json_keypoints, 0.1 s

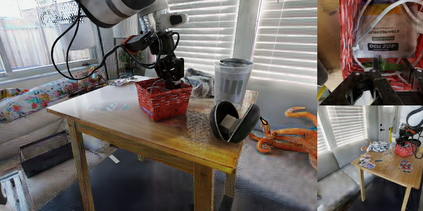R 512 -56 68, 14 -20 -97, 20 96 -17, 40. Camera 106 -439 248, 61 69 -39, 74 -67 -2
{"arm": {"points": [494.9, -31.2, 184.0, 506.2, -84.5, 73.0, 518.3, -26.9, 62.6]}}

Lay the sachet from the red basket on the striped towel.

{"arm": {"points": [463.1, -21.6, 194.8, 500.5, -59.9, 87.0, 505.2, -40.7, 83.7]}}
